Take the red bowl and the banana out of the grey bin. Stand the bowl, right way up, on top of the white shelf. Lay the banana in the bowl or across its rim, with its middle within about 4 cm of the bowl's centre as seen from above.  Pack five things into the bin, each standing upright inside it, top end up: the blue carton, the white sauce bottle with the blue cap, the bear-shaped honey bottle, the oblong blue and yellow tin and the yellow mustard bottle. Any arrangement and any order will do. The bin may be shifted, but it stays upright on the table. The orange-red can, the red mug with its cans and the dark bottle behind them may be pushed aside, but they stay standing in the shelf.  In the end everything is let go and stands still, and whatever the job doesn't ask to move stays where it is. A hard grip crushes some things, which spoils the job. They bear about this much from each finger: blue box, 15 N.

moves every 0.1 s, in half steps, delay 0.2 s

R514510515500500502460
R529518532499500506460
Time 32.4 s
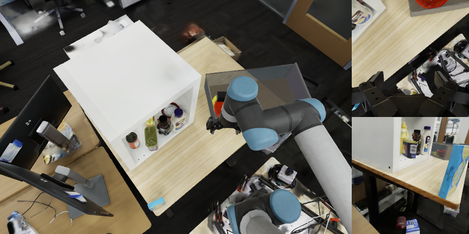C563 R546702335501600498600498497085

R552536561500500510460
R567546578499498515474
R583558593500498516489
R585560594500498516500
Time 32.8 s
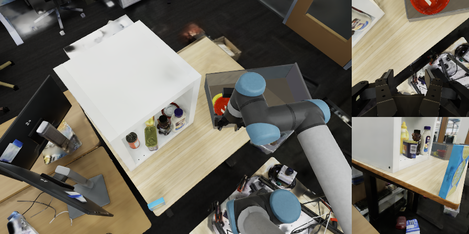C563 R554707345496600499600504497043

R588562596500500516500
R586562596500498516500
R588562598498498519500
R586564596500498518500
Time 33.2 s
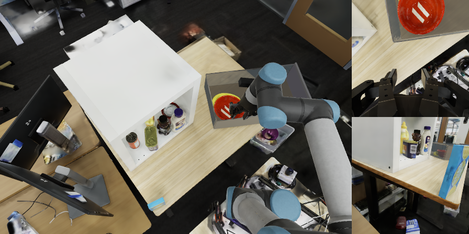C563 R570717363485599500599515498042

R586562598500500518500
R586560596500500516500
R583556593500498516500
R577552588499498515500
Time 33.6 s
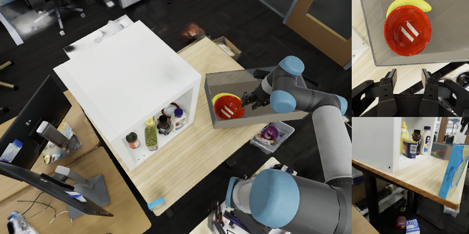C563 R585727381474597500597526499042

R558540568499498513500
R543530549500500508500
R520516522
R508508508
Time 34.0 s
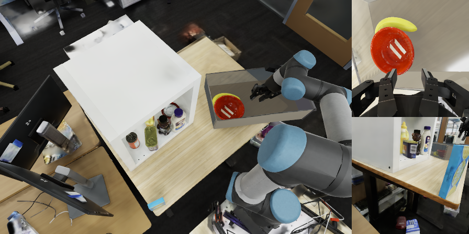C563 R597735394467594500594533500042

hold
hold
R492522500
R484544500
R471576499
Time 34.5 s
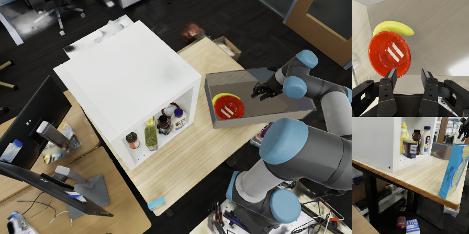C563 R598736396466594500594534500042

R463594499
R459606500
R459606500
R465588498
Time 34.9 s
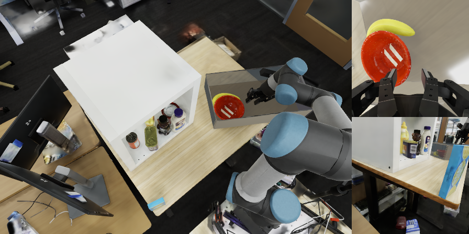C563 R592752396466594501594534500042

R470570495497500503500
R478550495
R482544494
R489526497
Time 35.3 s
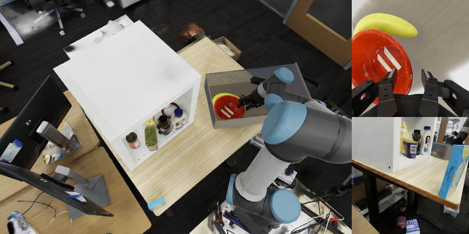C563 R587765396465594500594535500042

R493514496
R497504497500500500460
R497504497500500500460
R497504497500500500460
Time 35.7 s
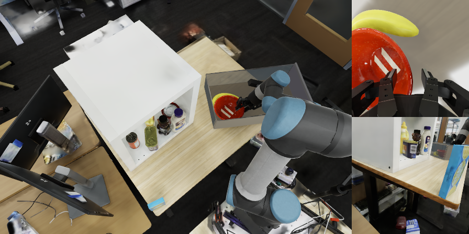C563 R586768396465594500594535500041

R497504495498500500475
R497502497500500500490
R499502496500500500493
R500484498500500500493
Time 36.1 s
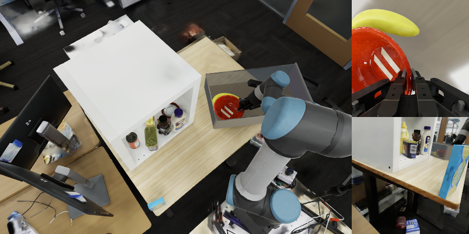C563 R586768396465594500594535500007

R500464498498500499493
R500432498
R500412500
R500414502
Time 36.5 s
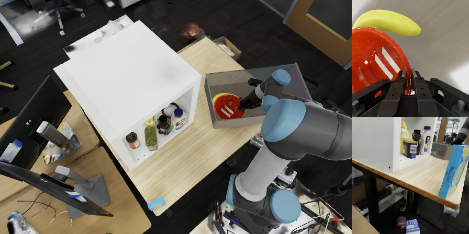C563 R586763396466594499594534499007

R500428502
R500460502
R500480502
R500496502
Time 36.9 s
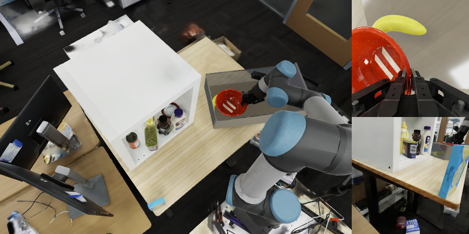C563 R586750396466594499594534499006

R500496502
R500496502
R500496502
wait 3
R499476494
R499454486
R493412473
R491388463
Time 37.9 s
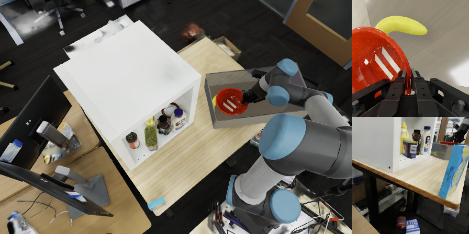C563 R585746395466594499594534500007

R487366456502500501493
R485364454
R481362457
R477362458
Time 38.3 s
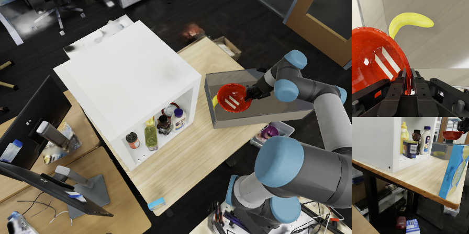C563 R583724387465594500594535500007

R471362460
R465362459499500502493
R458364463
R454366464
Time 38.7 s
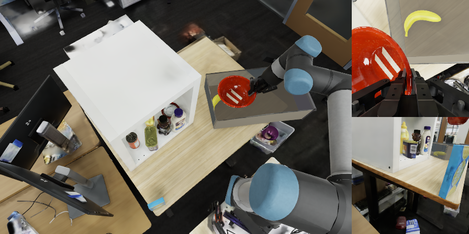C563 R578699380465594500594535500007

R441372469
R434374473
R413386482500500502493
R403394489
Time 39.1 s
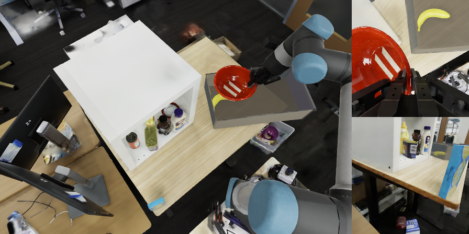C563 R568675374465594499594535500006

R381422503
R372442515
R360470526499500502493
R360482533
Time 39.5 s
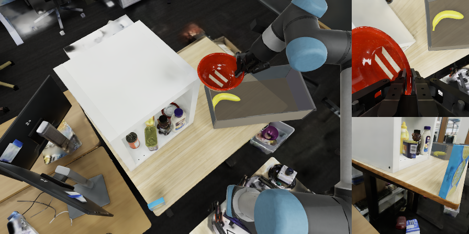C563 R548659374464593500593536500006

R358494535
R360498535
R380510530
R398520527500500502493
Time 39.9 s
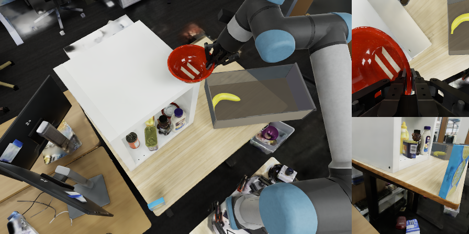C563 R523656379463593500593537500006

R440534517
R467540510
R495540503
R497536503
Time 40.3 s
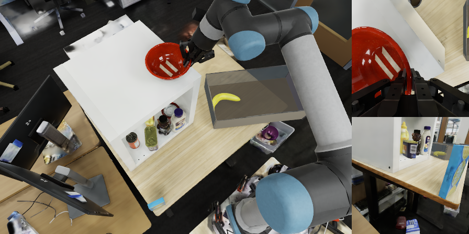C563 R509660383462593501593538500006

R500524500
R500514500
R500504500498500500526
R500506500498500500526
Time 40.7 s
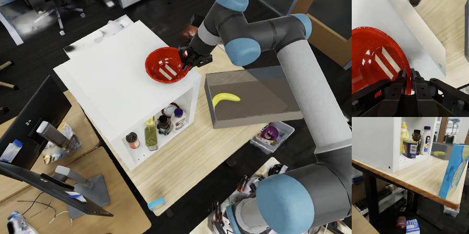C563 R509664383462593500593538500006

R500506500500500500526
R502506501500500500515
R502502501
hold
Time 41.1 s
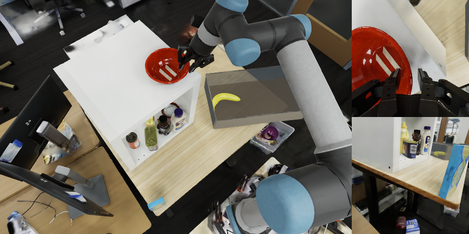C563 R509665383462593501593538500032

hold
hold
R508478500
R515458501
R529446501500502498531
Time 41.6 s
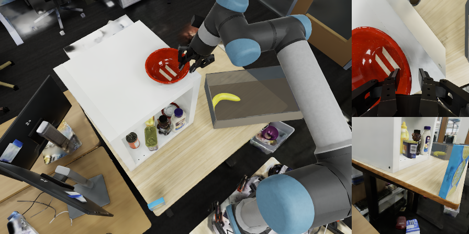C563 R509664383462593500593538500032

R537452499500504498531
R561476495499514494530
R578496491501522494518
R606526494500536490506
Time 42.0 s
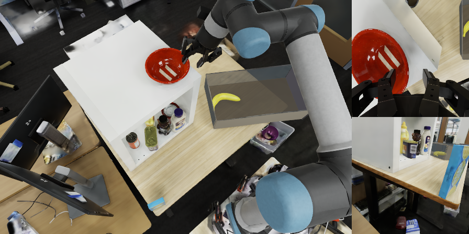C563 R516656383463593501593537497058

R618542502499544488500
R620568518496554484500
R609580531494558483500
R590598548492560483500
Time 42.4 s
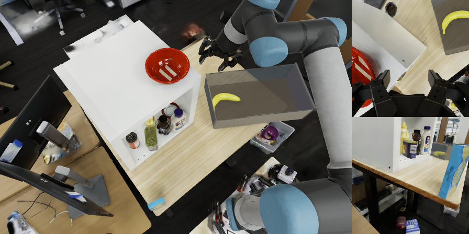C563 R536663383472596508592529473064

R577604555492558485500
R559614566490556486500
R550616568491554488500
R539620573489552488500
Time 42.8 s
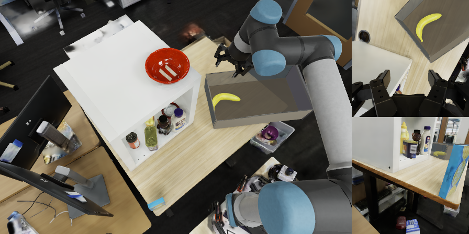C563 R551681393485598511578519440064

R534620572489552490500
R530624571487548491500
R529626567488546493500
R526630562488542495500
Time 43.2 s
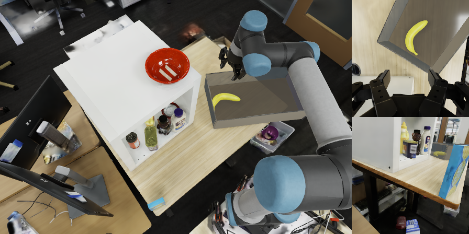C563 R557703406495600508555509417064

R524632556489540497500
R519630543491532496500
R516624533491526498500
R511596518495514497500
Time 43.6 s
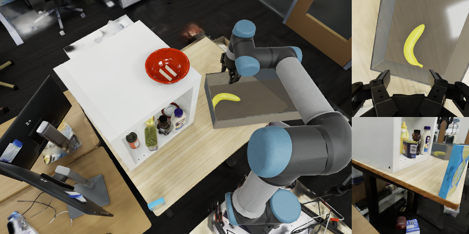C563 R561726417499600502533502406064

R506574509498508499500
R502538501
R500520500
hold
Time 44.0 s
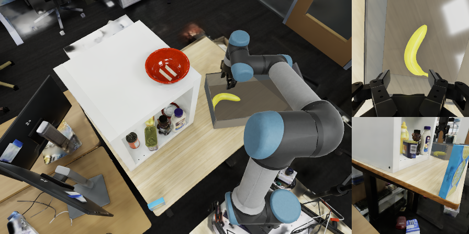C563 R562740419500600500527500404064

hold
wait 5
R501520498
R501540498
R501574498498498500500
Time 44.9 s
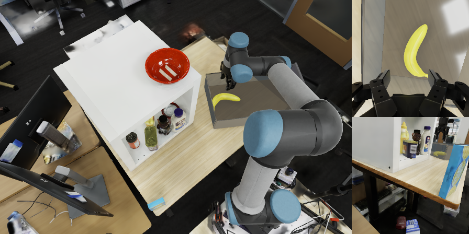C563 R562741419500600500526500404064

R501594498
R503604497
R503600497
R502578500
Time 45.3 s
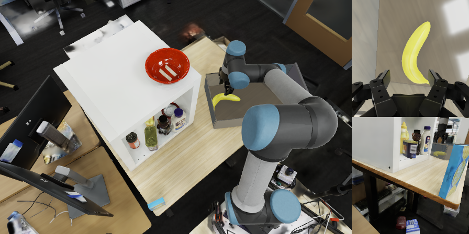C563 R562756419500600499527499404064

R500562500
R500542500
R502538500
R502522500
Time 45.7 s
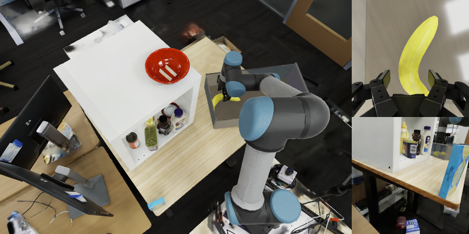C563 R563769419500600499527499404064

R500510500
R500500500500498502460
R500500500500498502460
R500500500500498500460
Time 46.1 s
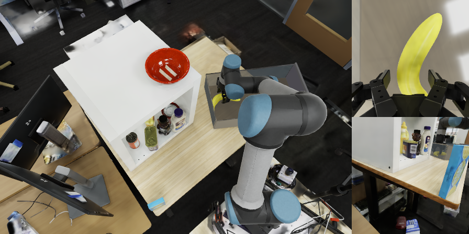C563 R563772418500600499527499404063

R500500502500500500460
R508482500500500500464
R516464500500500500466
R518430500500500500466
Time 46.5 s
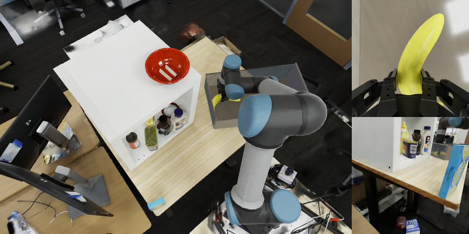C563 R563771418500600499528499404034

R515410502502500500466
R511410503
R509424502
R505456503
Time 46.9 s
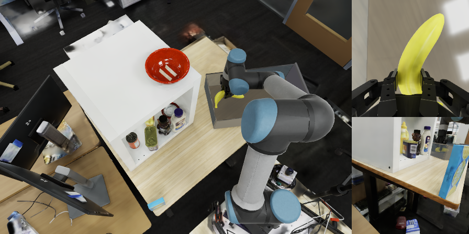C563 R566758418500600499528499404034

R503476503
R501492504
R501494504
R501494504
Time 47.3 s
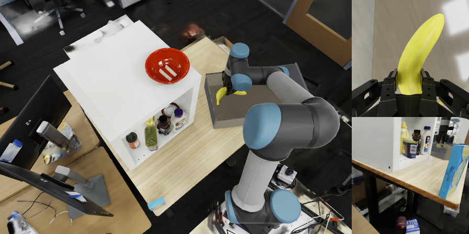C563 R566754418500600499528499404033

R501494504
R500496502
hold
hold
hold
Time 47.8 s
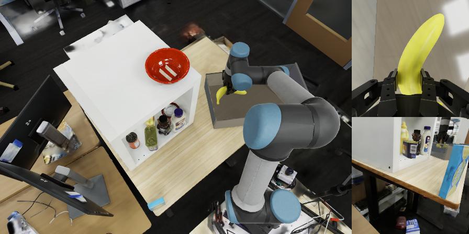C563 R566753418500600500528500404033

hold
R496480493498492500490
R494460485498486499490
R487422472496474499490
R481398464493466498490
R475374457493458498490
